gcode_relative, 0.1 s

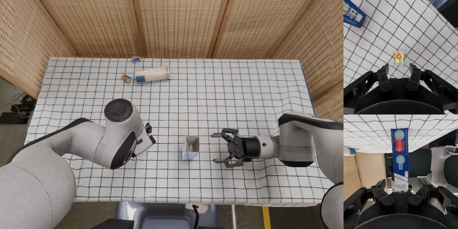R 407 -160 153, -9 100 0, -100 -9 0, 85. L 424 138 100, 0 1 -100, -64 77 1, 56. Camera 255 -5 857, 36 2 -93, 8 -100 1

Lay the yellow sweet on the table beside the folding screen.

T2 G91 G1 X0.0 Y0.0 Z0.0 A0.0 B0.0 C0.0 S56.6
